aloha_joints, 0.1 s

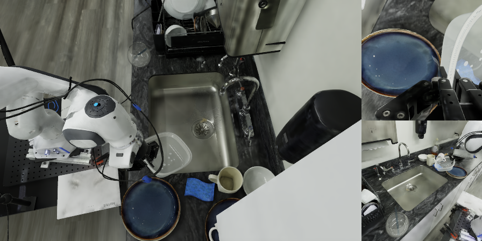R joints 6 -25 -40 -148 -30 141 50, 393 -275 175, 19 -19 -96, 89 45 9, 9. Camera 464 -521 974, 8 44 -89, 98 -20 -1
[0.096, -0.430, -0.700, -2.579, -0.525, 2.466, 0.877, 0.10]

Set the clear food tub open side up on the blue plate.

[0.063, -0.492, -0.782, -2.641, -0.496, 2.537, 0.870, 0.00]
